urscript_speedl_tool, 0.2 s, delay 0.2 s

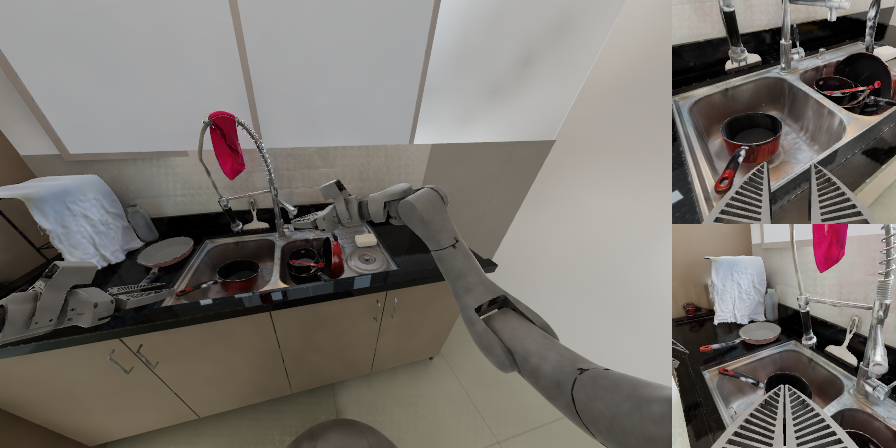R -133 304 535, -85 37 37, 40 0 92, 0. L -501 438 377, 32 57 75, 92 0 -40, 38. Base. Camera 559, 0 50 87, 100 0 0

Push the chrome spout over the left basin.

speedl(in_tool([0.000, 0.000, 0.000, 0.00, 0.00, 0.00]), a=5) # right
rq_move(255) # right
speedl(in_tool([0.000, 0.000, 0.000, 0.00, 0.00, 0.00]), a=5) # left
rq_move(169) # left
set_base([0.050, 0.002, -0.03])
